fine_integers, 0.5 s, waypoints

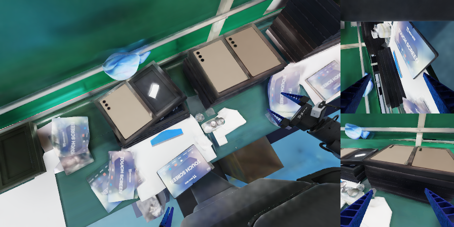R 244 -424 243, 91 34 -26, 35 -94 0, 103. L 13 195 124, 60 -71 -37, -24 28 -93, 103. Camera 267 81 866, 19 -9 -98, -42 -91 0
24379,-42447,24291,-22952,-4152,-17685,10340,1334,19462,12437,-7978,21783,-14809,10340

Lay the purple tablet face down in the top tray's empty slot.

24379,-42447,24291,-22952,-4152,-17685,10340,1325,19454,4689,-7786,21177,-15412,6822
